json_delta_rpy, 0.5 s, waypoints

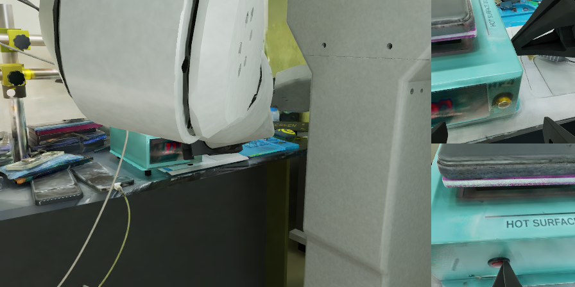R 427 81 53, 7 91 -42, 100 -7 0, 0. L 331 127 62, 88 -19 -42, -21 -98 0, 71. Camera -350 567 273, 79 -56 -25, -58 -82 0

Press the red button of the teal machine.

{"right": {"position": {"x": -1.1, "y": -31.1, "z": 9.5}, "rotation": {"roll": -0.3, "pitch": 0.0, "yaw": -0.1}, "grip": 0.33}, "left": {"position": {"x": 0.0, "y": 0.1, "z": 0.2}, "rotation": {"roll": 0.1, "pitch": 0.0, "yaw": -0.1}, "grip": 0.80}}
